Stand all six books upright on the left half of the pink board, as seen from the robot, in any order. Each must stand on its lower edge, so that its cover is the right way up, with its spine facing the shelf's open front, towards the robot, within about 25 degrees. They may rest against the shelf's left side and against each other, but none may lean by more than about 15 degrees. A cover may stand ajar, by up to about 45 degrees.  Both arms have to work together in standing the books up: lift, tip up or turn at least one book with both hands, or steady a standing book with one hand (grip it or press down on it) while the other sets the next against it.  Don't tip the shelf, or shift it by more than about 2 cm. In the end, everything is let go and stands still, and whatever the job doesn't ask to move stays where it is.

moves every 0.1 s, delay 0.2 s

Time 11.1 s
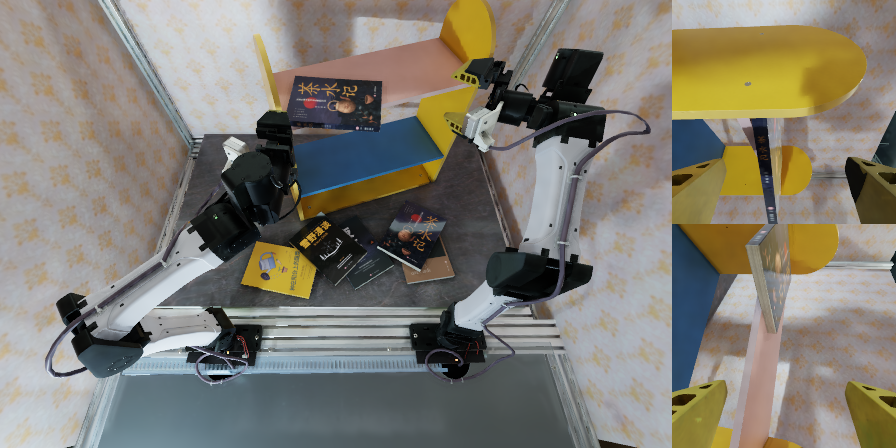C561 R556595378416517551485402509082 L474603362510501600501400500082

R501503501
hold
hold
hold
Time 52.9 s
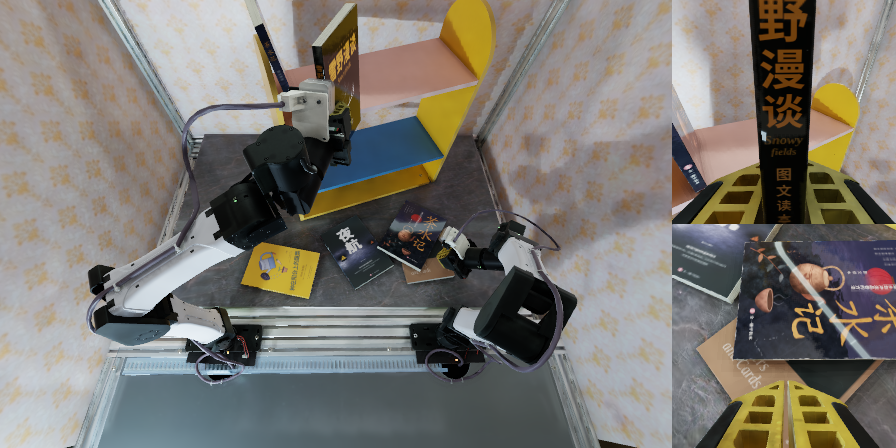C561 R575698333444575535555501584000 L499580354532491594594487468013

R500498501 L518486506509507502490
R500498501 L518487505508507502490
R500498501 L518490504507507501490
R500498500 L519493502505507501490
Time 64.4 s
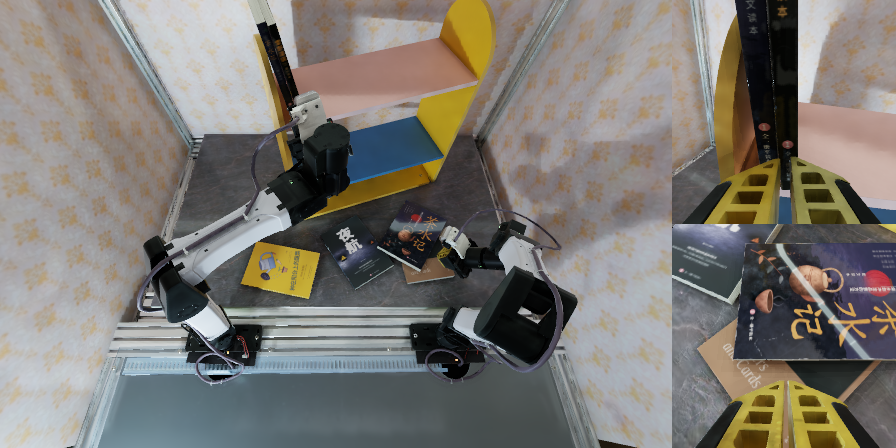C561 R575698333444575535554501584000 L481604375464500593592486536005

L498501508
L499501508
L500502505
L501502503
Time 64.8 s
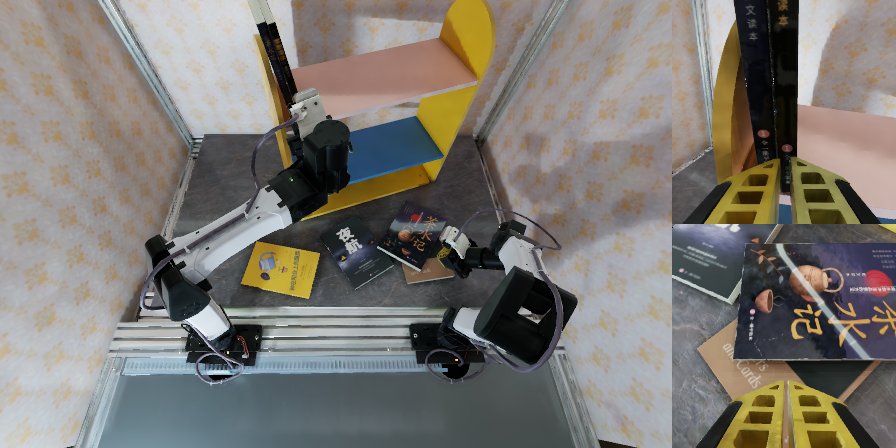C561 R575698333444575535554501584000 L480603376463500593592485537005

hold
hold
hold
L503500495
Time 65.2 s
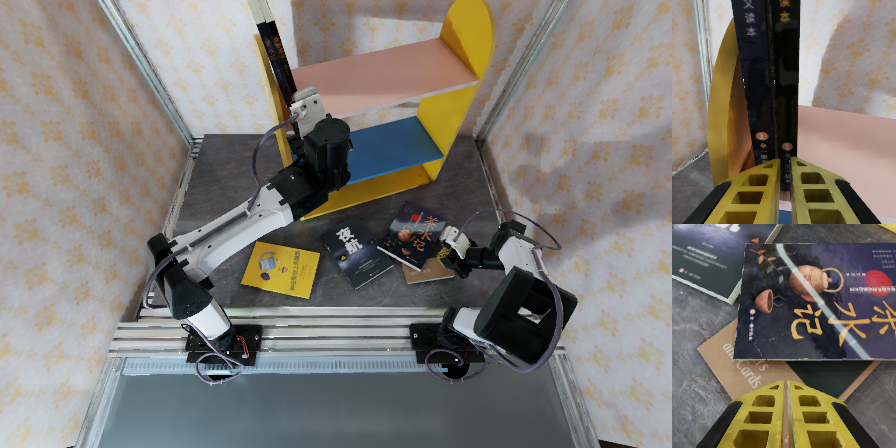C561 R575698333444575535554501584000 L480604377462500592591485538005

L505500489
L508501483497503499500
L509502478494506498500
L512503473490509497505
L513505470487511496505
L517515469483515496507
L523528469479517497505
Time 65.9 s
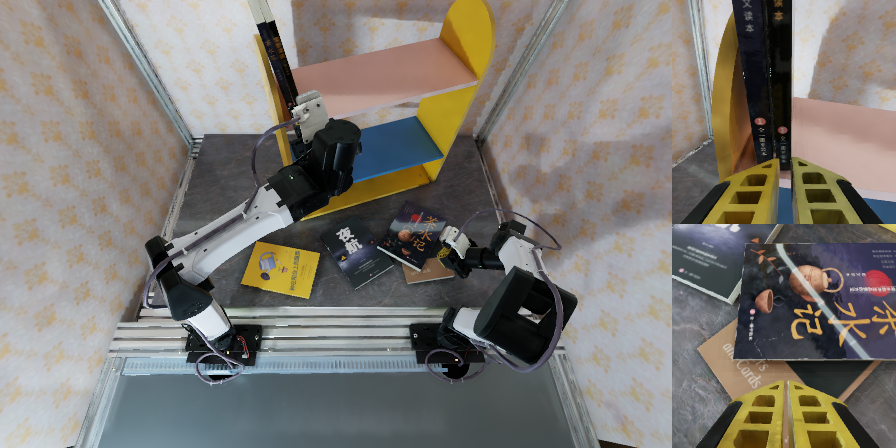C561 R575698333444575535554501584000 L482603373466505594592483535007

L529543472476519499506
L532550473475520500500
L532552475475520499506
L532548475476519497500
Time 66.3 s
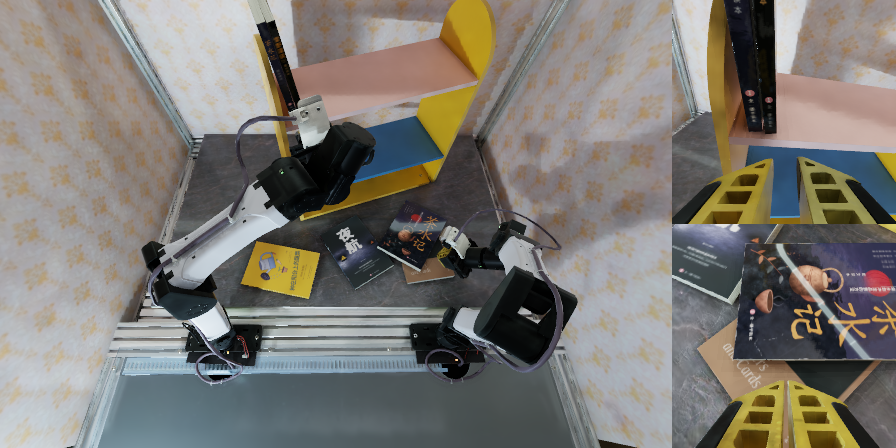C561 R575698333444575535554501584000 L489606365481522596595481523015

L525534480483514497500
L526533482484514496500
L528534483484515496500
L526532484486514497500
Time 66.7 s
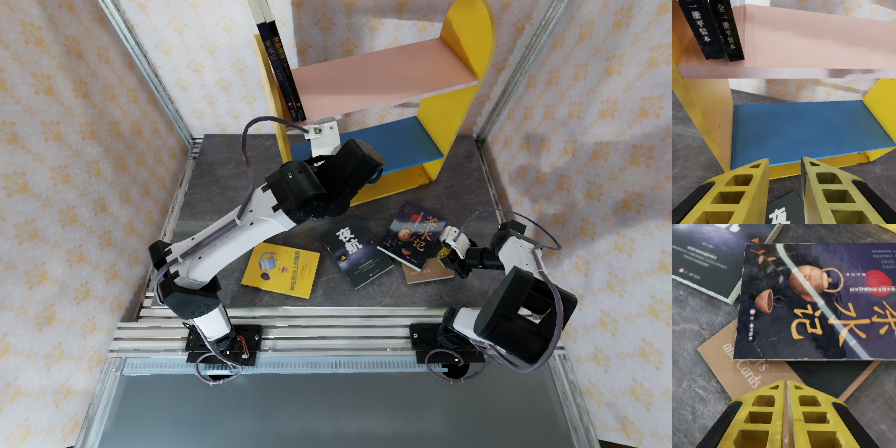C561 R575698333444575535554501584000 L496619361496541591598482512020

L528539485484514498507
L531544485484515497507
L530542486485514497500
L531544488485514497500
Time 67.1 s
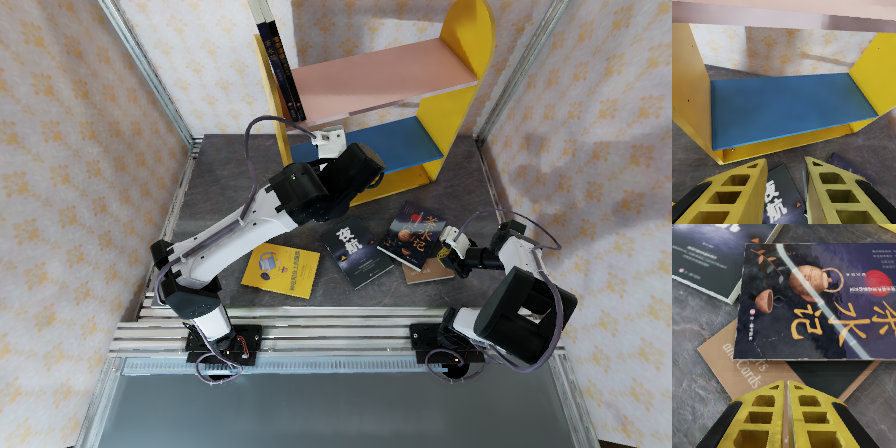C561 R575698333444575535554501584000 L502626358509553584598478503025

L534540491485515494500
L534536492487514493500
L534538494487514493508
L535539495487514493508
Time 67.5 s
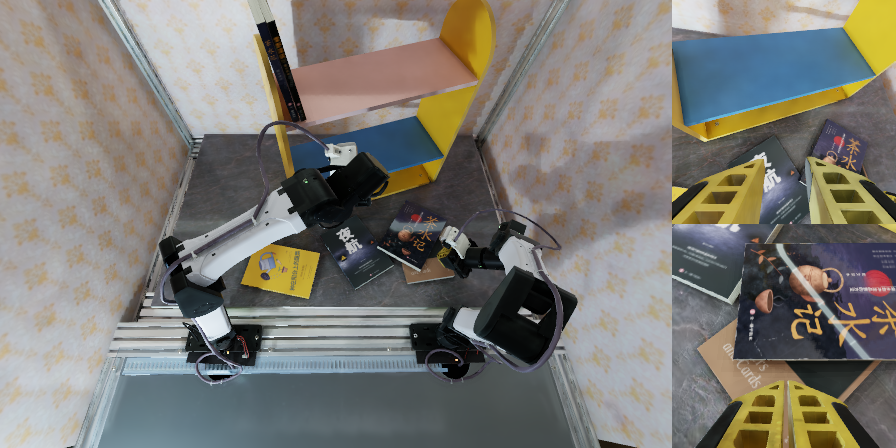C561 R575698333444575535554501584000 L509638355519566573597477495027

L533536495488514493500
L534538496487515493500
L535539495487517493500
L533535496488516493500
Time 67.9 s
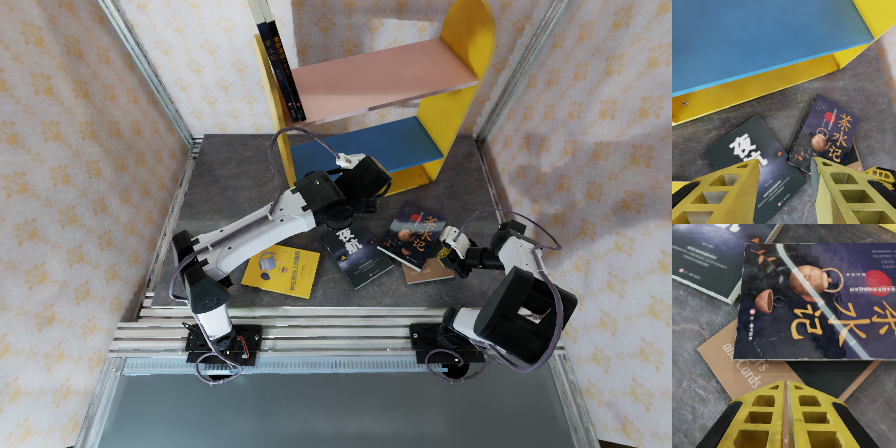C561 R575698333444575535554501584000 L516650354529575560595471490034

L533538495488517493507
L534538495487518492507
L530533495489516492500
L530535496488517492500
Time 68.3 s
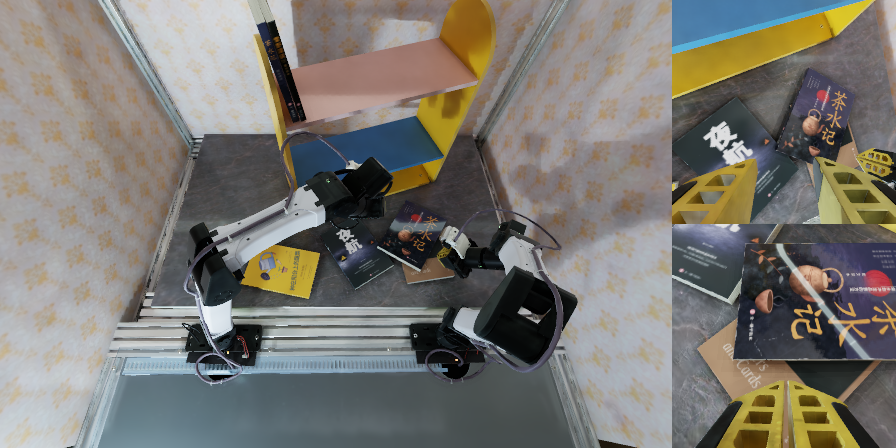C561 R575698333444575535554501584000 L523661354538581545592465484039

L531537495486518491500
L527530495489517492500
L528531496487518491500
L529526496487519489500
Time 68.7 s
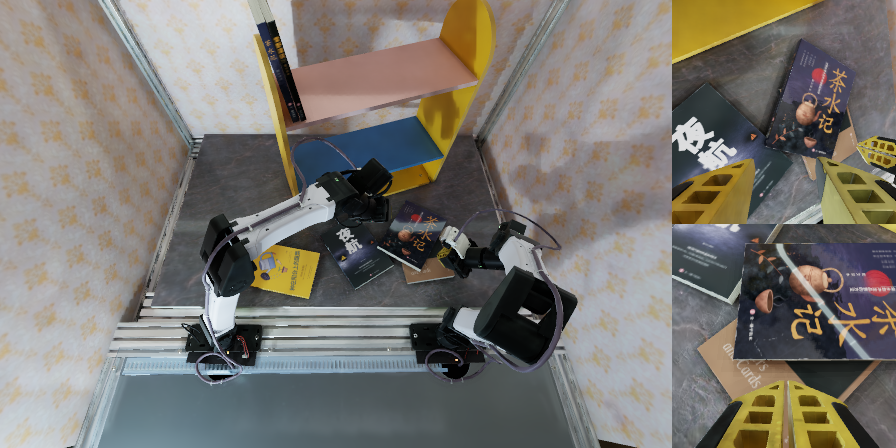C561 R575698333444575535554501584000 L528673354545585528589459481041

L527514497491516489500
L525514498491517489500
L523510497491517488500
L522509498491517489500
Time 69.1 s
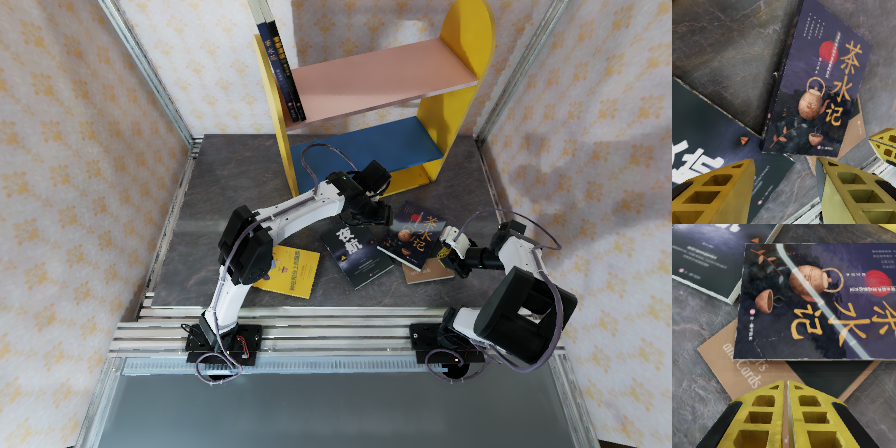C561 R575698333444575535554501584000 L533685355550586510586453478041

L516513496489516491500
L512512493489515492500
L508510489489515493505
L506508488490513495500
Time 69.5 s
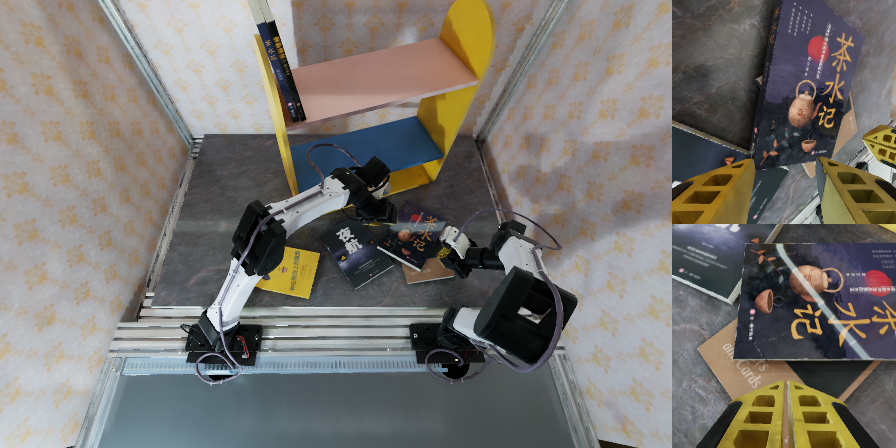C561 R575698333444575535554501584000 L538690358557582497579444474041

L506506488491512495500
L504504488493510496500
L502505488493510496500
L502506489492510496500
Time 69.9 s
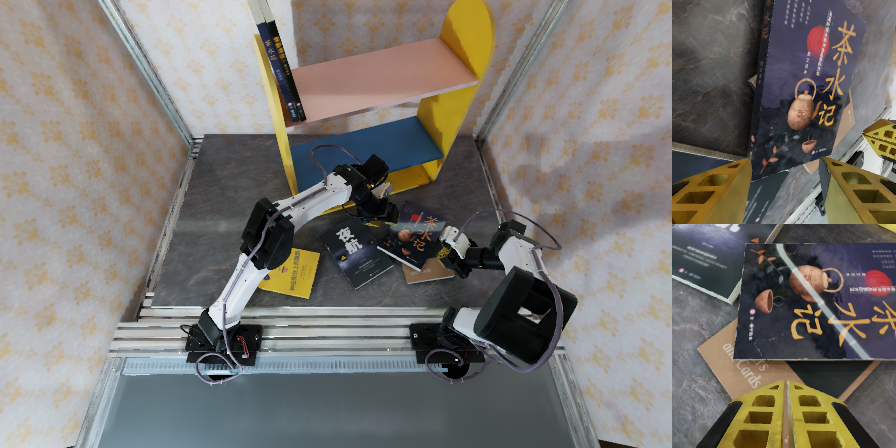C561 R575698333444575535554501584000 L539693358559580487575440473046

L502506491492511496500
L501506490493509497500
L500504488494507498500
L500501486495506498500
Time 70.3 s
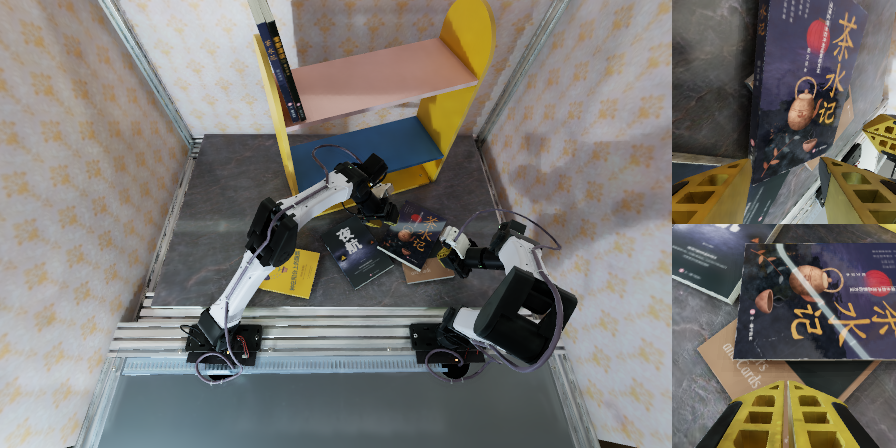C561 R575698333444575535554501584000 L539695359560578480572437472046

L502499488496506497500
L503499489497505497500
L503499489497505497500
L502500491498504498500
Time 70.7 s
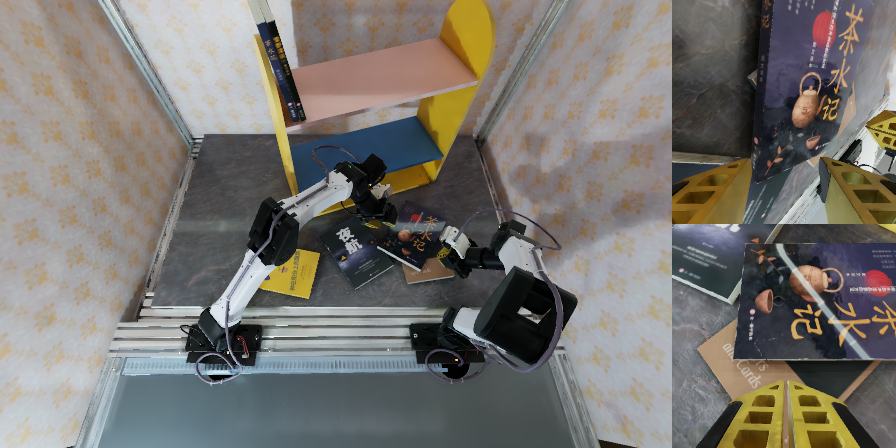C561 R575698333444575535554501584000 L539695358559577477572436472046

L502501493498503499500
L501502495
L501502497
hold
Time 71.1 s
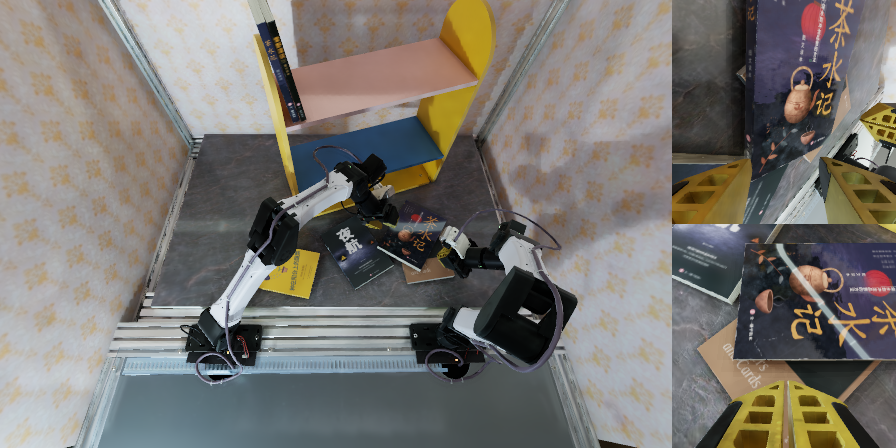C561 R575698333444575535554501584000 L539695357561575474569434471046

hold
hold
hold
hold
hold
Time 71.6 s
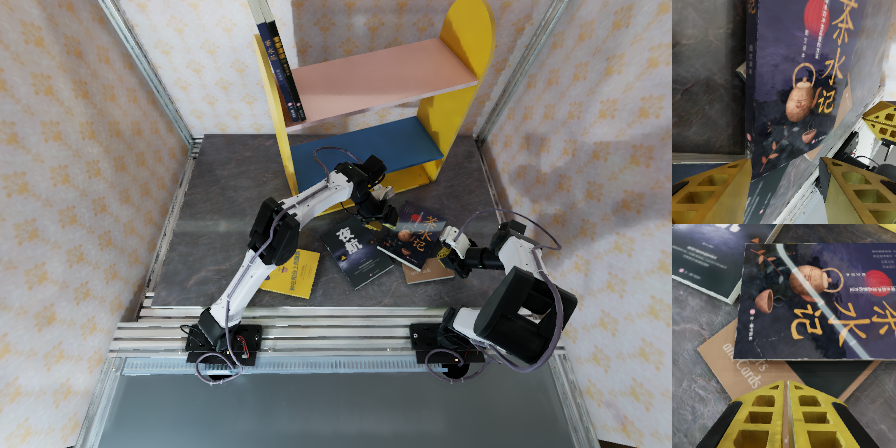C561 R575698333444575535554501584000 L539695357561575473569434471046

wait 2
R500513502 L499510505
R501526503 L498519509
R501533503 L498526509
R501532502 L498528509
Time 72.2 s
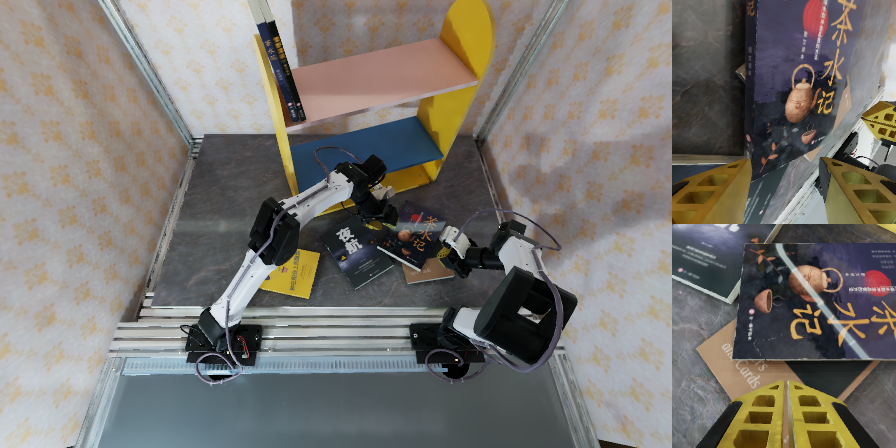C561 R575699333444575536554501584000 L539696357560575473569434471046

R503523505 L499523509
R503518505503500498500 L499520509503500497500
R502515504 L500518506502500498500
R501514501 L501516505502500498500
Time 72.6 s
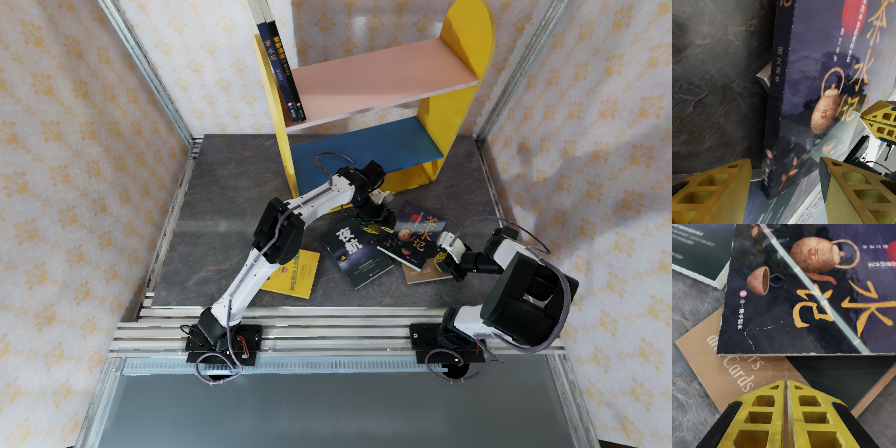C561 R575707333443575535554502584000 L539703357559576472571435472046

R501512501 L502513504502500498500
R500511500 L502512503502500498500
R500511499 L502512501
R500512499 L503513500
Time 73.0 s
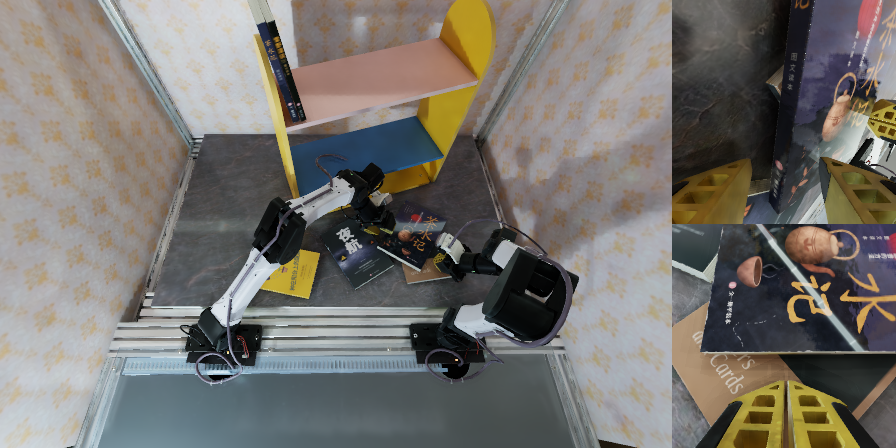C561 R576709334444575536554500584000 L539706358559575472570434472046

R499512498 L504513499
R498512498 L505513498
R497513498 L506513498
R496512499 L507513496
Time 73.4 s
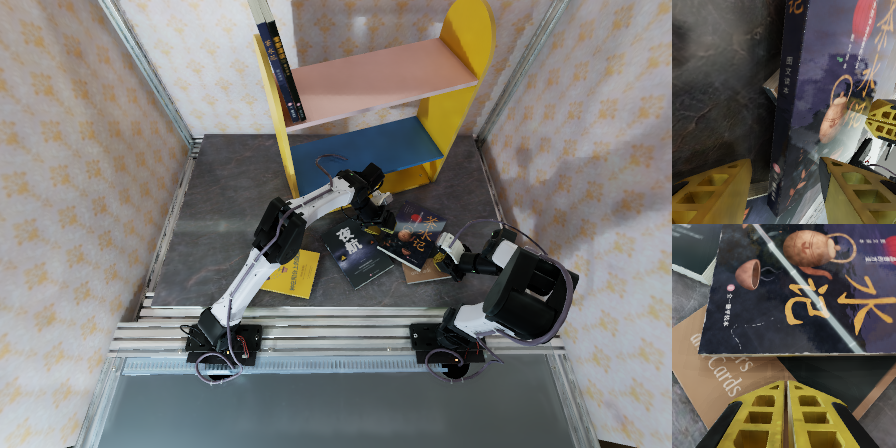C561 R575709335443574537555500584000 L540706358560575472569434472046

R495512500 L509513495
R493512501 L510512494
R492510498495500497500 L510510494
R491509495493500495500 L509508495
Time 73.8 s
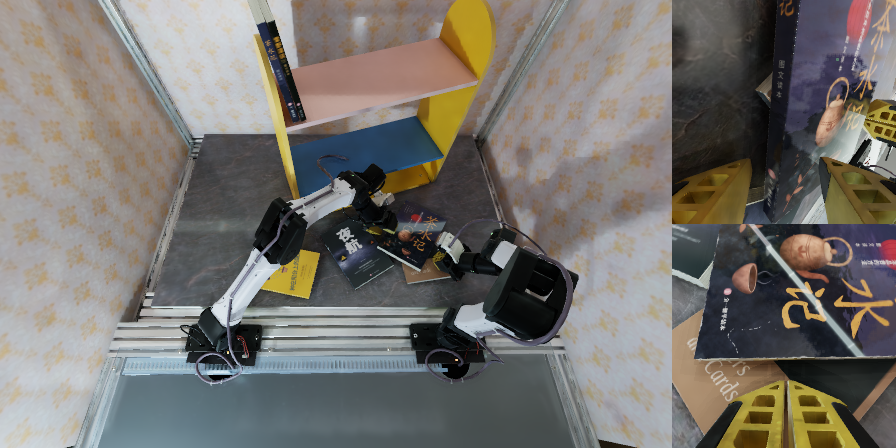C561 R575709336443573538555499583000 L541706358561574472568433471046

R493508494493500496500 L510492497500499495500
R495507494495501497500 L511477500500499489500
R498506496497501498500 L511465500500500483500
R498505497 L510454500500500479500
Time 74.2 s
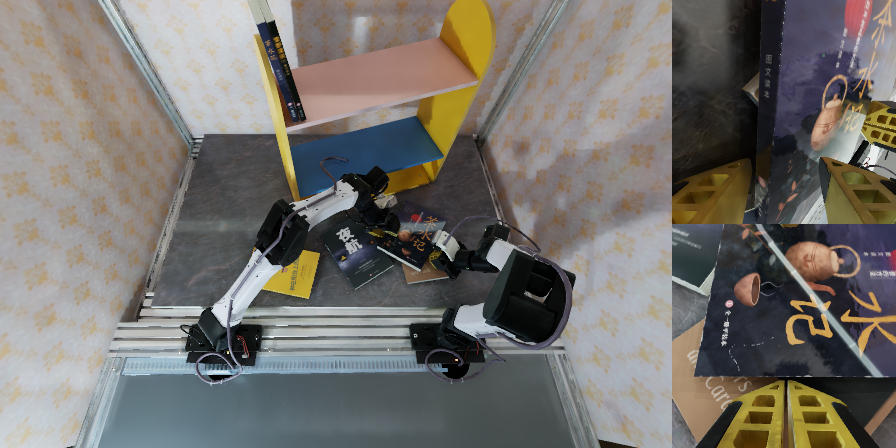C561 R572709337443574536554500584000 L543706356561574472568432471046

R497504497498500499500 L512443497502501481500
R496504498499500499500 L515435495504501484500
R496504498 L519431493506502485500
R497504498 L522427491507503485500
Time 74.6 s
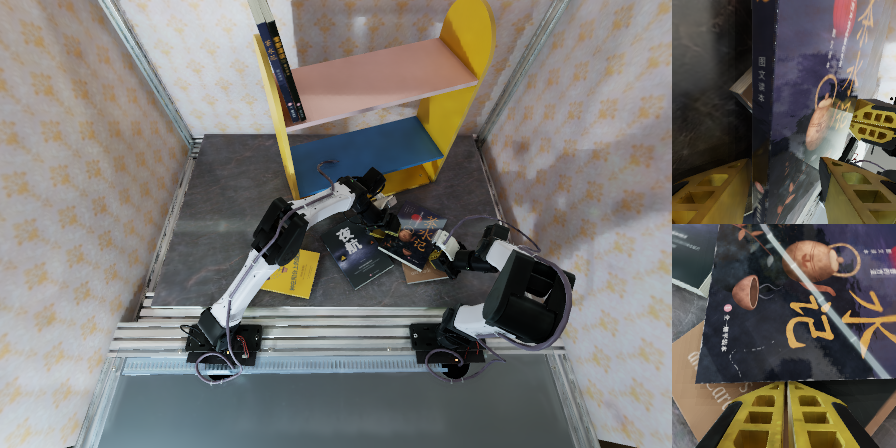C561 R572709336444574536555501583000 L544705355567568470562426474046

R496504498 L521432490507503486500
R496504498 L526434484507504486500
R497504498 L529436477507505487500
R497503498 L530443477506505488500
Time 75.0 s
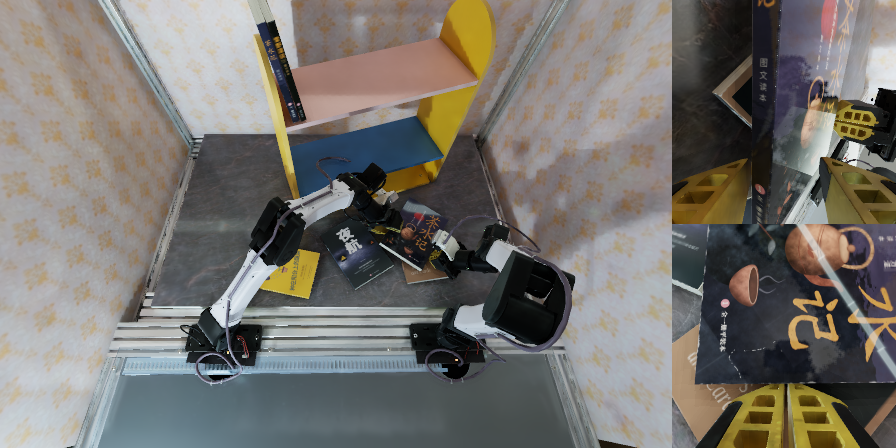C561 R572709336444574537556501583000 L545700356569566471560425473046

R497504498 L528449480506504488500
R497503498 L521456486505503490500
R497503498 L516463492505501491500
R497503498 L510469498505500492490
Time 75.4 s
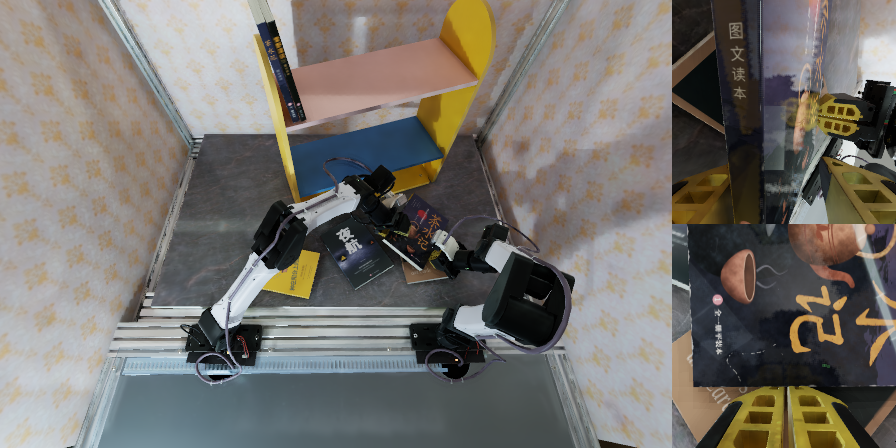C561 R572709337445575537556500583000 L550697351569565469558424471046

R497503498 L507474501505500492490
R497504498 L507474501505500492491
R497503498 L507473500505500492500
R497503498 L507472500505500492465
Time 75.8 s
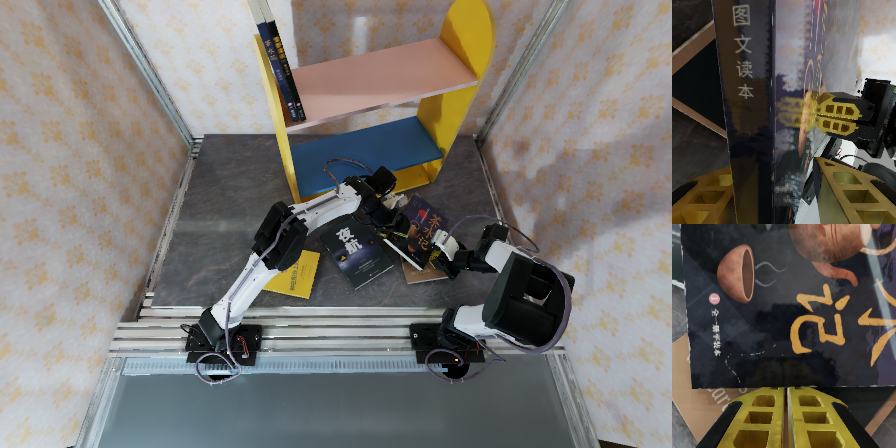C561 R572709337445575537556501583000 L550697350569565469558424471036

R497503498 L507472500505500492467
R497503498 L504478501505498496481
R498503497 L498493504503496502486
R498503497 L498492504503496501486
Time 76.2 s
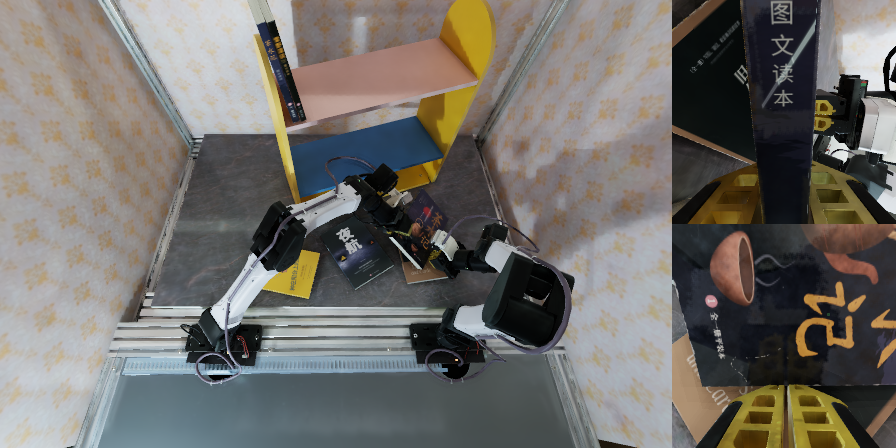C561 R572709337444575537555500583000 L553692349573560468551420468015

R498503497 L498492504503497501486
R505493495 L499489504503497500490
R511485493 L499488504
R512483493499500500500 L500488502
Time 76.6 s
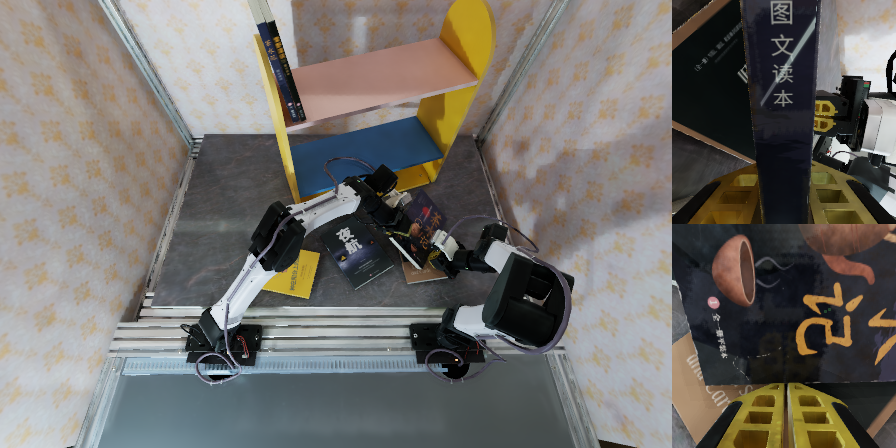C561 R572709337444574537555500583000 L553692349573561469552421468015

R515479493 L500487502
R515480493 L501486502
R515481491 L501484502
R512483492 L501483501
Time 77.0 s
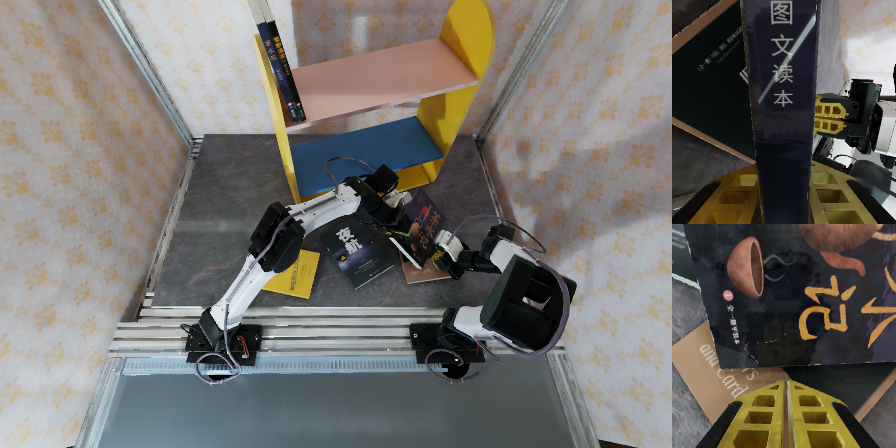C561 R574706335444575536556501583000 L553692349573562471554422468015

R510485493 L501482501
R509486493 L501481501
R509486494 L501480501
R509486495 L501479501
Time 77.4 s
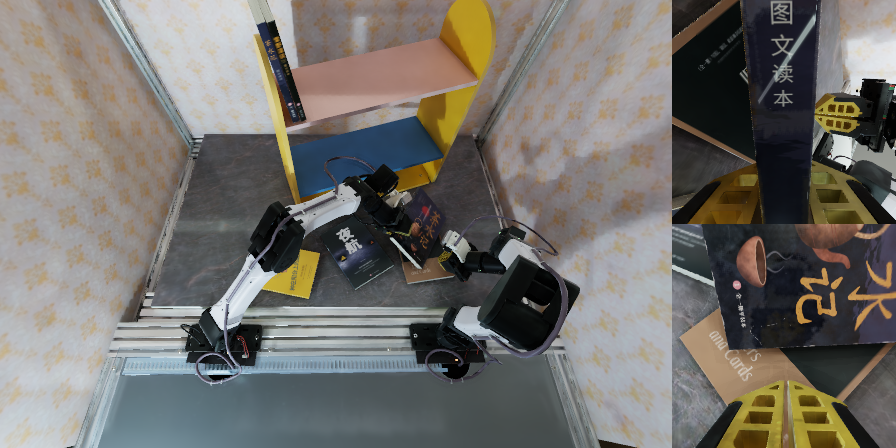C561 R578703333444575536555501583000 L552692349573563471554422468015

R509486495 L501479501
R508488496 L501478501
R506490497 L501479501
R504492498 L501479501501501498490
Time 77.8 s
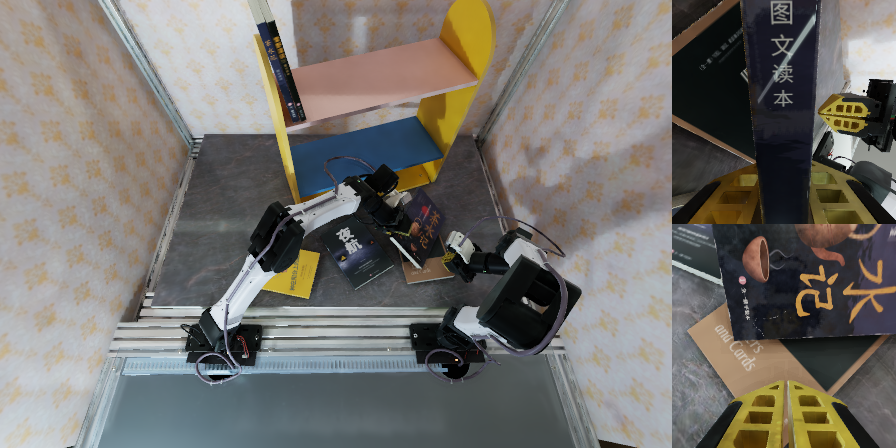C561 R579701332444575536555501584000 L552692349572563472555423468015

R505492499 L502479501501501497490
R505492499 L502479501501502497490
R505492499 L503482500502502496490
R504494499 L504483501502503495490
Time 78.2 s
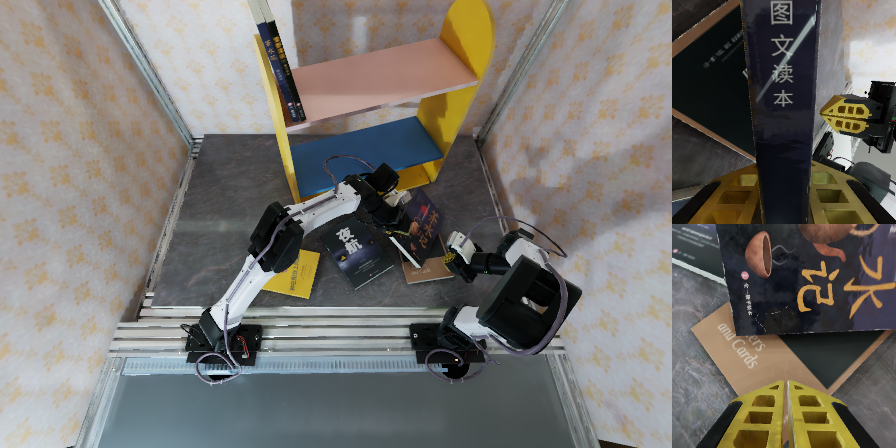C561 R580701331444575536554501584000 L552691349571564472557424469015

R502497498 L505486501502503494490
R500499498 L505486501502503494490
L505490501502503494490
L504492500502503495490
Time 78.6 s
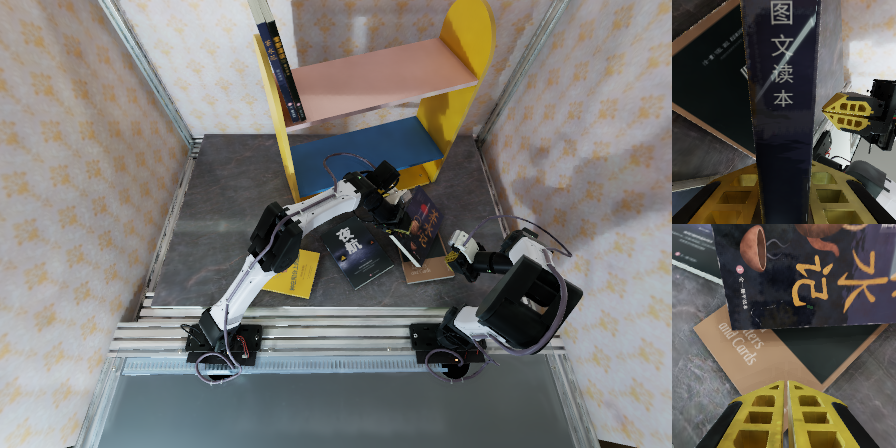C561 R581699331444574536555501584000 L552689349571565472558424470015

L504493500501502495490
L503494501501501496490
L503494502502501497490
L502496502
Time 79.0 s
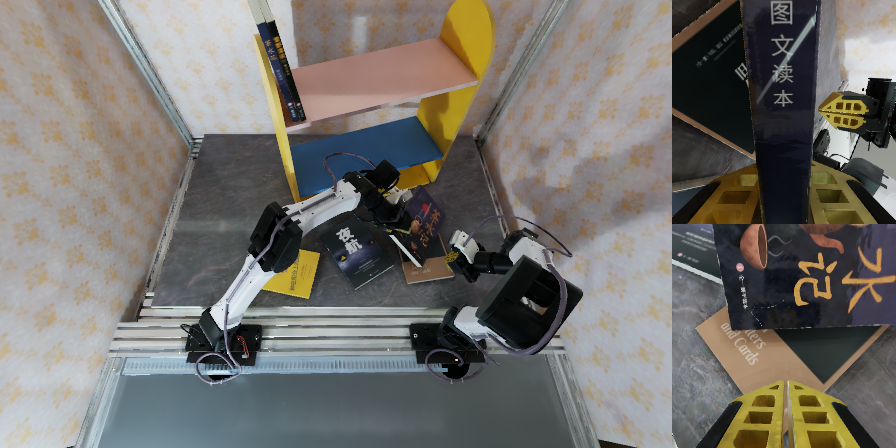C561 R580699331444574536555501584000 L552688349572563471556423469015

L502497501
L502497501
L501498501
L501498500
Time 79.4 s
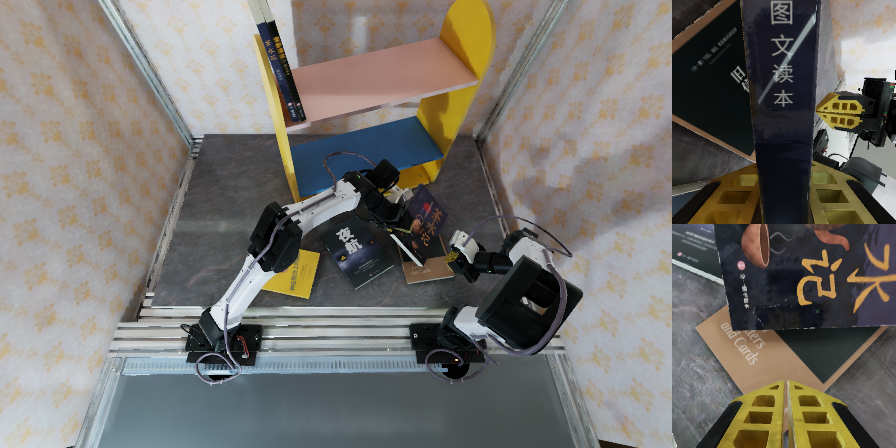C561 R580699331444575536555501584000 L552687350573562471554422468015

hold
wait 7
L500495500503499499490
L499491500507497499490
L497481500515495498490
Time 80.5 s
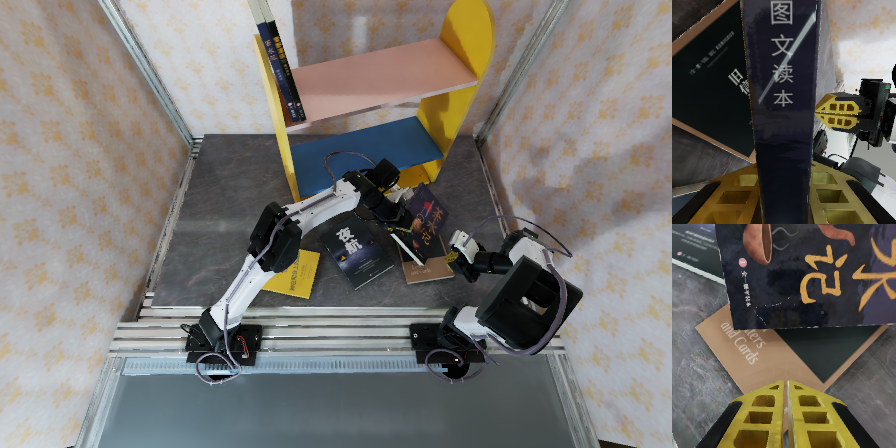C561 R581699331444575536555501584000 L553687350573562472553422467015

L494477501521492498490
L493475501524490499490
L494475502527489499490
L491476504527488499490
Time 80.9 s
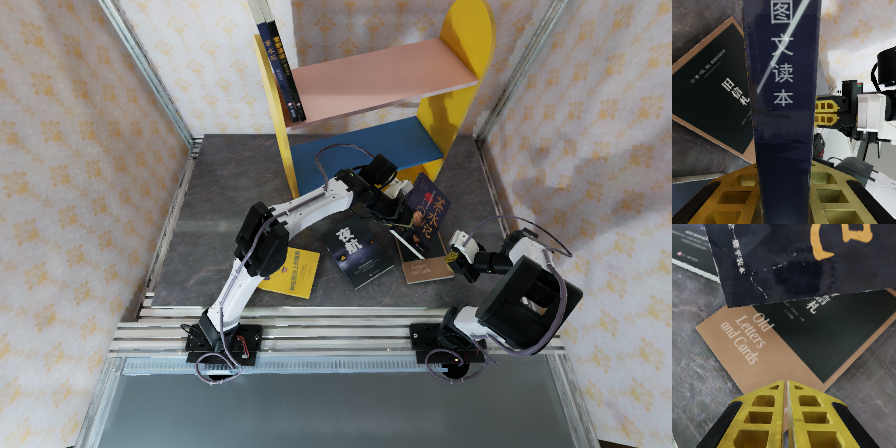C561 R581699331444575536555501584000 L550676349577561483551425459015

L487477508528486500490
L483475511528484500490
L481471513529483500490
L478467513529483499490
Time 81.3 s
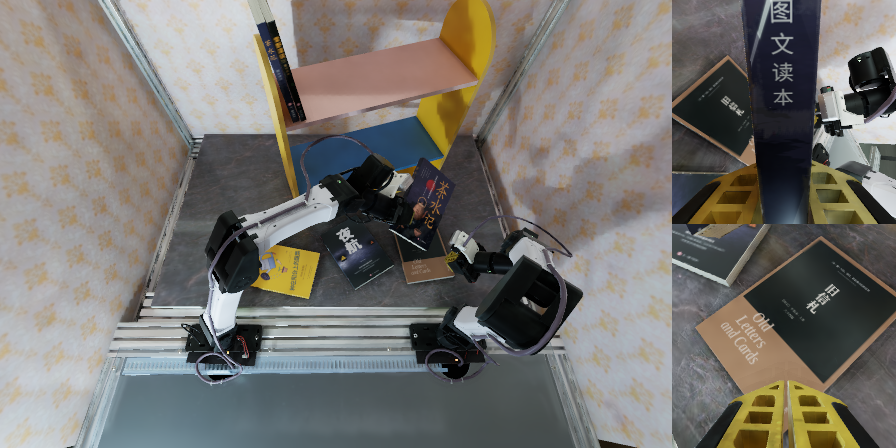C561 R581699331444575536555501584000 L547662346580560503551434445015

L476463514529482499490
L473461516529481499490
L471459518529480499490
L469459521528479499490
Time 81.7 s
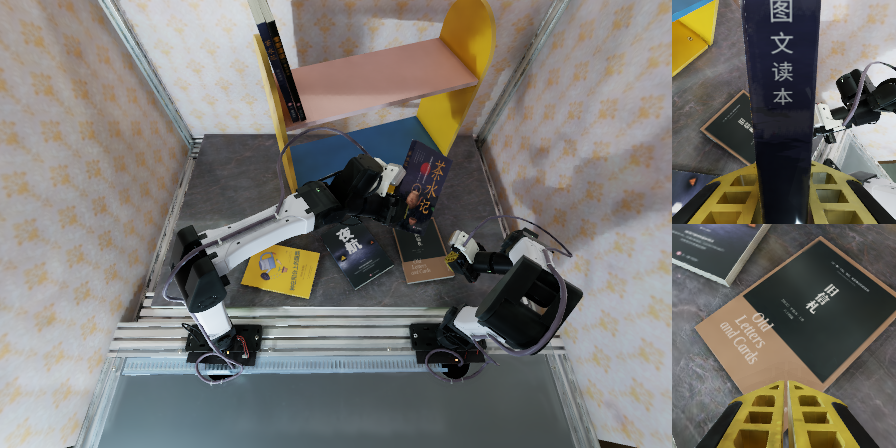C561 R581699331444575536555501584000 L539646345581553526555447435015

L467458522528478499490
L466457524527476499490
L465456524526476499490
L465456526526475499490
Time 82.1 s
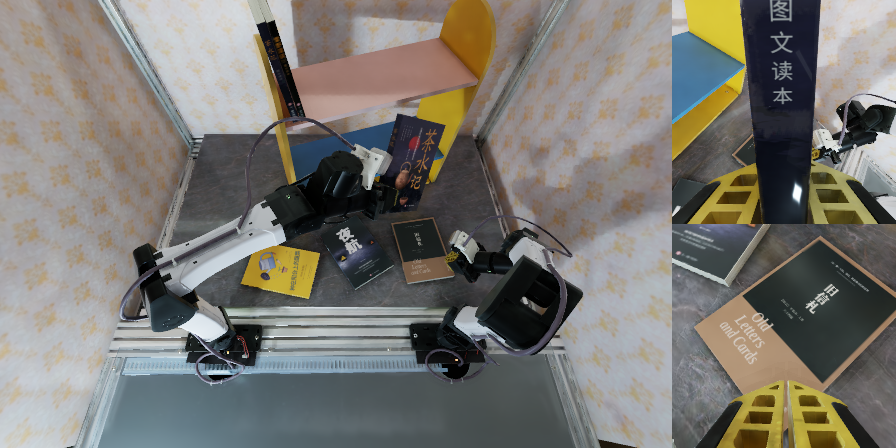C561 R581699331444575536555501584000 L529628345579539548561463430015

L464455527525474499490
L465455528524473498490
L467454528524473497490
L470452528524472496490
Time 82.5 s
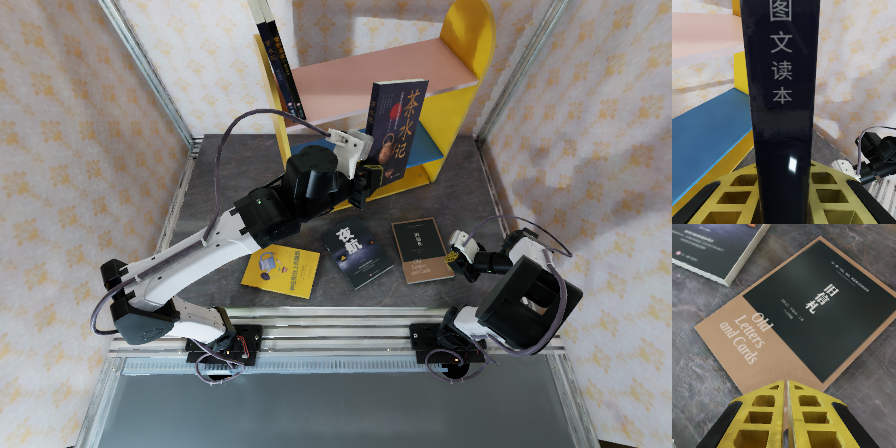C561 R581699331444575536555501584000 L518611348571523567571478433015

L471448527524472494490
L475448525523471493490
L478446523523471491490
L485461518516477491490
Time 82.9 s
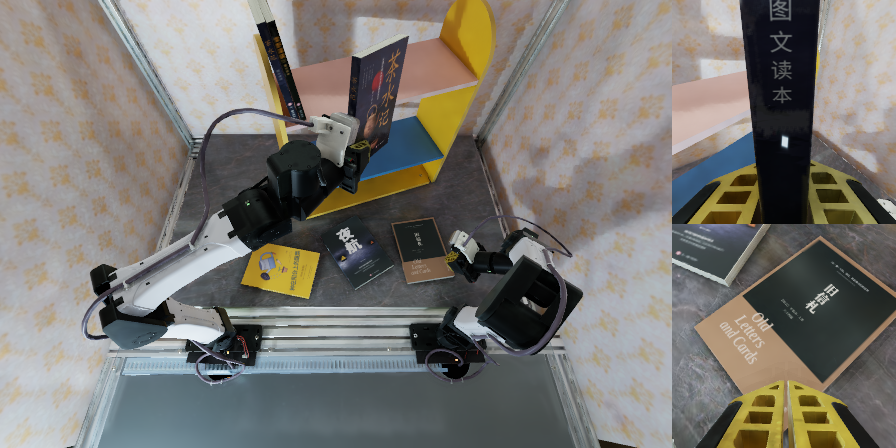C561 R581699331444575536555501584000 L510599353557506582582491443015

L493480516509483493490
L501501515503487497490
L507513515499490499490
L509516514498492500490
